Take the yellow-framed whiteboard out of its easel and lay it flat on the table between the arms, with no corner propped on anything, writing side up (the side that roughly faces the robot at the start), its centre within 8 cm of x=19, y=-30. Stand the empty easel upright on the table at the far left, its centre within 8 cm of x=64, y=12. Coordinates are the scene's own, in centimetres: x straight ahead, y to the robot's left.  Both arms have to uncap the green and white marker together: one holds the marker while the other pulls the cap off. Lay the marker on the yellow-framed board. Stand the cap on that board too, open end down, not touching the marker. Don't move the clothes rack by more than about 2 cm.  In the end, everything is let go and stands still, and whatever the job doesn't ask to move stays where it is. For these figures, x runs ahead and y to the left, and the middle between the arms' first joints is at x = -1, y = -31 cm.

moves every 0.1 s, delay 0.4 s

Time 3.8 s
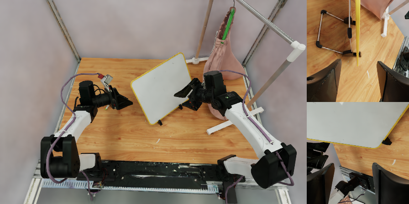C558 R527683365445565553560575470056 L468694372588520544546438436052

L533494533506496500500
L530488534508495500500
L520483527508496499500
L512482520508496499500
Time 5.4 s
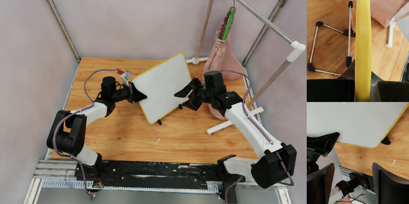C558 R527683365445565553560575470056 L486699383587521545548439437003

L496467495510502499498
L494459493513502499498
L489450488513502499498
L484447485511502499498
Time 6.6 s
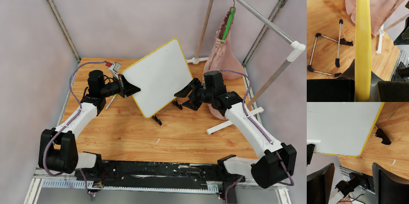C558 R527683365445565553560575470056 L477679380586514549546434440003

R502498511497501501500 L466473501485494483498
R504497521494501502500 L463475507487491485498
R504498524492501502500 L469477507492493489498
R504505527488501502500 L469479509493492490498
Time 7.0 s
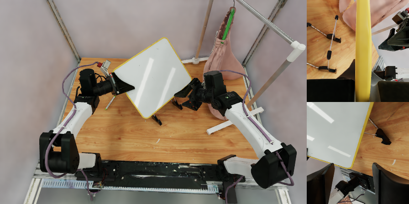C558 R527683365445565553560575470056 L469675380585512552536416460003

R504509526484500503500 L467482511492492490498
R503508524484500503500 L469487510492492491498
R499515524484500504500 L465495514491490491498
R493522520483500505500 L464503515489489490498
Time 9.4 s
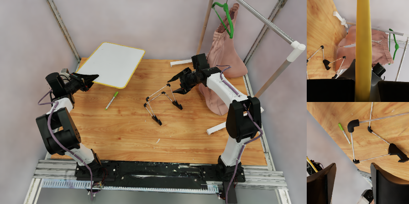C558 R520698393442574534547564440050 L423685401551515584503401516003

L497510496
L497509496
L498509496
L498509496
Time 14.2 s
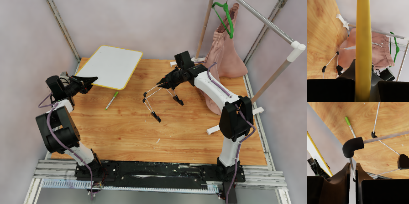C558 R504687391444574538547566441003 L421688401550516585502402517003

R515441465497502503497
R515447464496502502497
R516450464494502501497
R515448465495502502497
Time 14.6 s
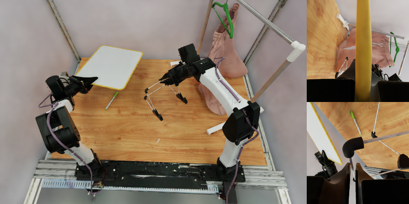C558 R507672386446574539545566440003 L421688401550516585502402518003

R512466470495501502497
R508487476493500501497
R505503482491499500497
R503503485493499501497
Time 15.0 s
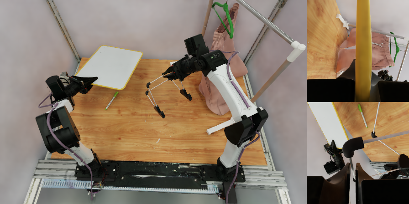C558 R510655381446572543543568440003 L421688401550516585502402518003

R501500488495499502497
R501498490496499502497
R501498490497499502497
R500498491497499502497
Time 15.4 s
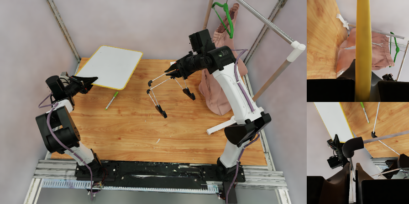C558 R512653378447574541543566438003 L421688401550516585502402518003

R500496493
R500496494
R500495496
R500496497
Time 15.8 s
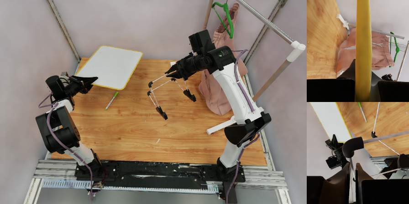C558 R512653376446575539543564436003 L421688401550516585502402518003

R500497498
hold
hold
R500502502
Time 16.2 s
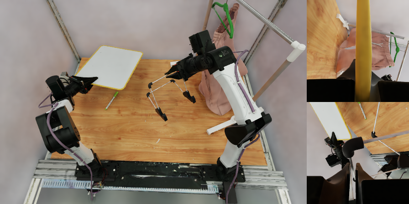C558 R512652375445574538542564436003 L421688401550516585502402518003

R500502502
R500502502
R499501502
hold
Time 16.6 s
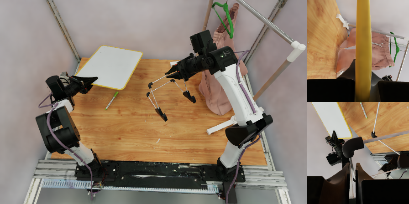C558 R512652375445574538542564436003 L421688401550516585502402518003

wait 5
L510505498498504501498
L521511496496509503498
L534517492494515506498
L544520489493520508498
L540518488494519506498
L541520482494520505498
L541521478493521505498
L537517480494519504498
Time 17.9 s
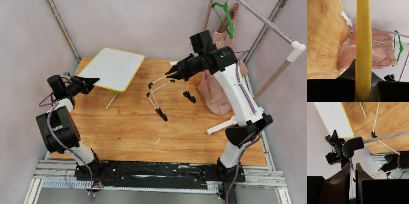C558 R512652375445574538542564436003 L428691400557523579510403522003

L542514475495522504498
L543513470495524503498
L537510472496522502498
L540509467495524500498
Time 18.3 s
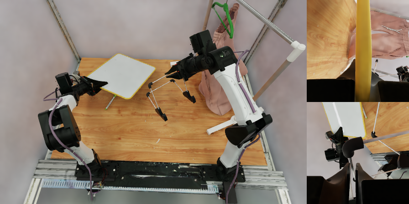C558 R512652375445574538542564436003 L437696396566531568519405525003

L541509463495525499498
L536507465495522498498
L538507461495524497498
L538507458495525496498
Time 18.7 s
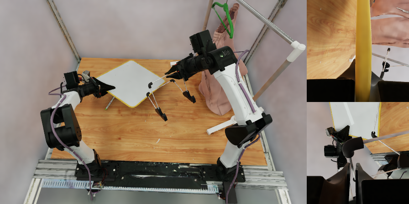C558 R512652375445574538542564436003 L445699392573537557528407524003

L534505461495523496498
L536505456495524494498
L536504453494525493498
L532502457495522492498
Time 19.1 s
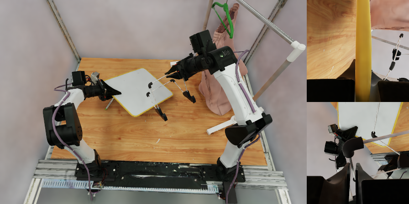C558 R512652375445574538542564436003 L453702385580542542536409521003

L533500453494524491498
L532498450493524490498
L527497455493521490498
L526499454492520490498
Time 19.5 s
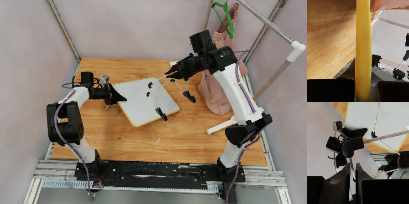C558 R512652375445574538542564436003 L461706376586544525542410515003

L524501454492519490498
L520507459492516491498
L517512465492513491498
L510517472492508492498
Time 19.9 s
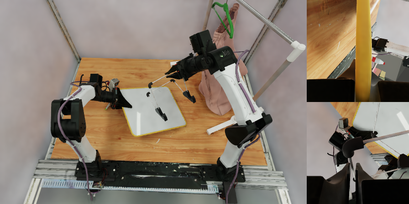C558 R512652375445574538542564436003 L469708366590542507542409507003

L505521476492505492498
L502524477493504495498
L498526479496503498498
L493530480499500505514
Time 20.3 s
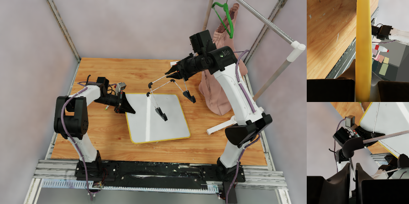C558 R512652375445574538542564436003 L472711362592538497538408503003

L489536481501498512507
L484542483500494518517
L483538488500490521509
L483535492499486522520
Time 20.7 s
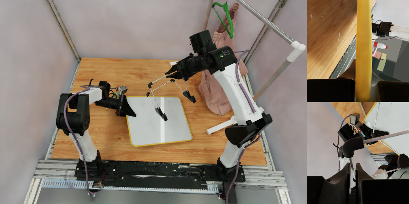C558 R512652375445574538542564436003 L472715360594535496535406502004

L483535494497483522512
L482532495495482520514
L481529494494482518506
L485520492494486513500
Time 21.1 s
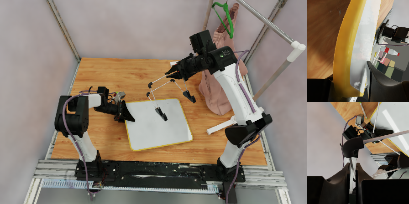C558 R512652375445574538542564436003 L467728358585552506552415503028

L485514490494489511500
L486510487494491508500
L486509484494493507500
L488509481493494506500
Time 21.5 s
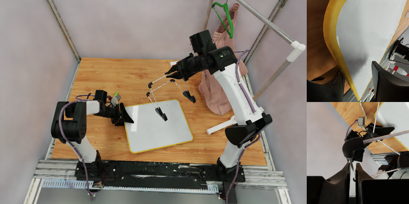C558 R512652375445574538542564436003 L463734359575564517563423511038

L490508480493495505500
L490507479492496505500
L490507478492496505500
L490508477491496505500
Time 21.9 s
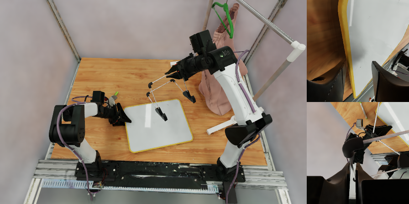C558 R512652375445574538542564436003 L459735360569569523567428515038

L493509475491497504500
L496510474490498503500
L498511473489499502500
L499511475489499501500
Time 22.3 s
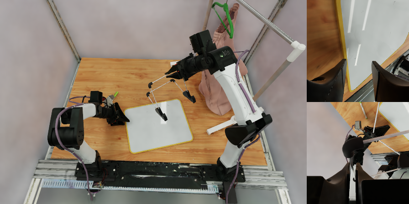C558 R512652375445574538542564436003 L456734361566570527569429516038

L499510475490499501500
L499510475490499501500
L499509478491499501500
L499505486494500501500
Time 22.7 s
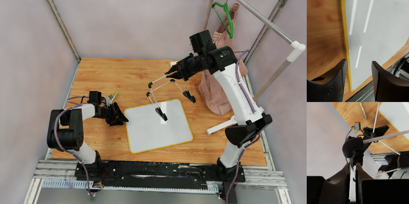C558 R512652375445574538542564436003 L455734361564571528570430517038

L500502494
L500500498
hold
hold
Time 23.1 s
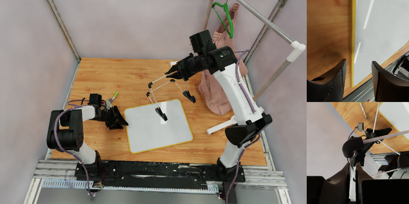C558 R512652375445574538542564436003 L455736355563574522570433523038

hold
hold
hold
R498509498500499500497 L500486500503500503500
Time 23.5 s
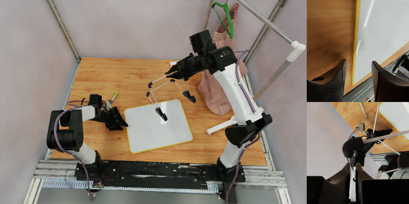C558 R512652375445574538542564436003 L455736354563574522570433524038

R495517496500498500497 L499471500506500506500
R492529494500496500497 L502458498510503510500
R490532490501495500497 L505452497511505512500
R492517491503496501497 L505465498507505510500
R491515491505495502497 L507471496506507512500
R490517492505495503497 L508475492505509514500
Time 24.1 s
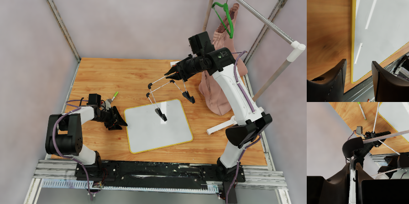C558 R511660375446576535544561434003 L454728354559576528574436518038

R489528489504494502497 L513470490508513517500
R487533488503493502497 L513463493512515518500
R485533489504492502498 L511462494514515519500
R485532490504492503497 L510465493514514520500
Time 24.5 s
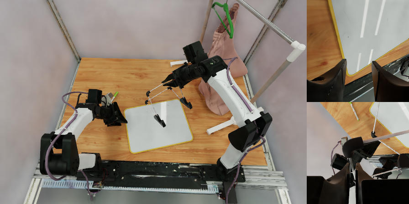C558 R509667374445576534545562436003 L457720352554579529581442508038

R486529489505492503497 L509467493513514521500
R486527489505492504497 L509466494514514521500
R487523489505492504497 L508464496515514521500
R488519490504492504497 L508464496515514521500
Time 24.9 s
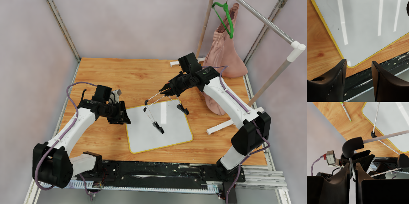C558 R505681371444577530549560437003 L463708349547583531588455487038

R491508492504494503497 L508465496515513521500
R494502494503495503497 L509467498515513521500
R497499494502496502497 L512472502517512521500
R499500493501497501497 L514476506518512520500
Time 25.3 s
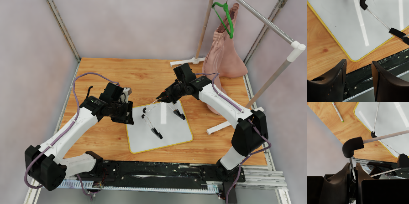C558 R502692369442577528552561440003 L468697345538585536590474466038

R500502492500497500497 L519480512520512518500
R501502491500497500497 L522481517522512516500
R501502492500497500497 L526482521524512514505
R501499493 L530480523525512513505
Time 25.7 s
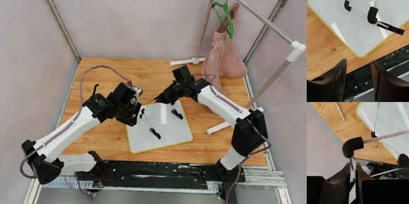C558 R500692369440575530551564443003 L473687342531585542585495448038

R500496496 L534478525526512511500
R499495498 L537476527527512509500
R500498499 L534484529524511506500
L530492532521509505500
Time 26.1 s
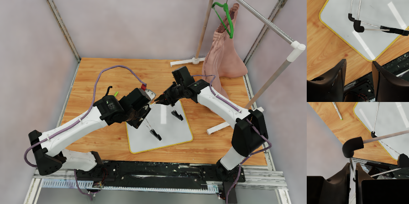C558 R500694368440575528553563443003 L479685343525582552575517436042

R500502501 L523501533516505502500
R500502501 L518511531512503501500
R500502501 L514516527508501501500
R500502501 L511513525507500500500
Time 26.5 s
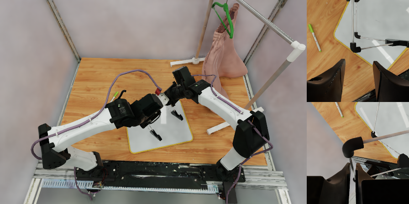C558 R500692367439574528553564445003 L488681347527573563564535432042

R500502501 L512509522506499498500
L511508518505500498500
L511508516504499498500
L510508515503499498500
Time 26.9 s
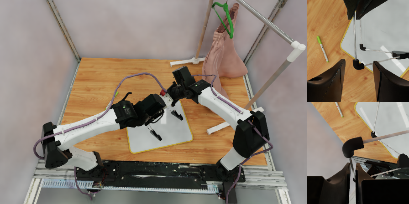C558 R500692367439574528553564445003 L490686353527570566561541432042

L510509514
L509509514
L509508513
L510506511
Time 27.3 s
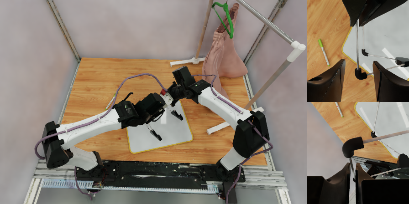C558 R500692367439574528553564445003 L491688356527568568561542433042

L510504509
L509503507
L508503507
L508503507502500499460
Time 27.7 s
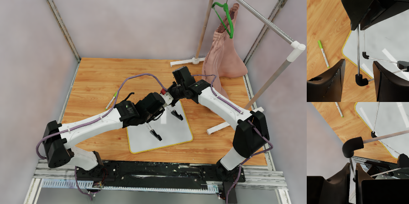C558 R500692367439574528553564445003 L491690357527568568562542433042

L507503506502500500460
L504502504501500500471
L502500502
L502499502
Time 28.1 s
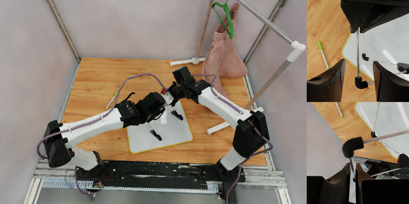C558 R500692367439574528553564445003 L492690358528567568562542433017

L502499502
L502499502
L502499501
L502499501
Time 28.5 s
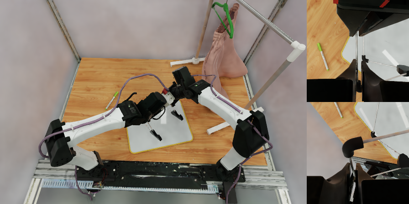C558 R500692367440575529553564444003 L493691359528567568562542433004

L501499501
L501499501
hold
L501498500
L501499500
L501499500
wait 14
R500499499500499501537
R500499499500499501537
R500500500500500500531
R505503505501503498500 L497501498
R508504507501504497500 L496502497
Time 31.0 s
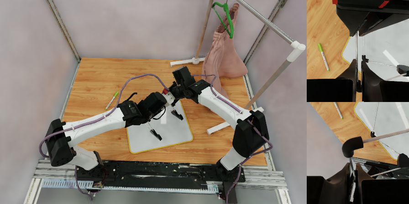C558 R500692367439574528553564444008 L493691359528567569562543434004

R508504507501504497500 L496502497
R507504506501504497500 L495502498
R516495501501503497500 L496502498
R526485497500502498500 L497501498
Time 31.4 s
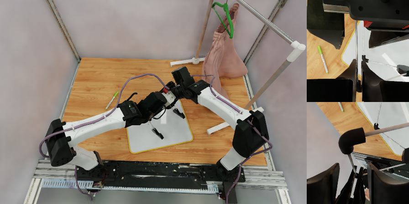C558 R498691366436573526553565446039 L494690360529565570563542434004

R535478493501499499500 L484500504500498501497
R539473490503495499500 L471499510500496500497
R527479489502493500500 L473498510500496500497
R515489488503488500500 L469494517501495499497
R507496489504485501500 L472489522502496498497
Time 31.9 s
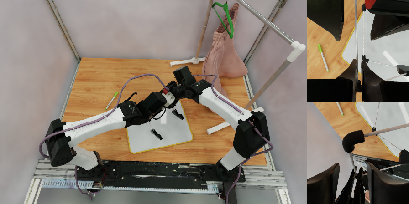C558 R504690367439574529552565444039 L493691359528567569562543434004

R505498491505484501500 L473490524501496498497
R504502493507483502500 L475489532502495498497
R502506494508482502500 L483488536502496498497
R500509494508481503500 L489485540502496497497
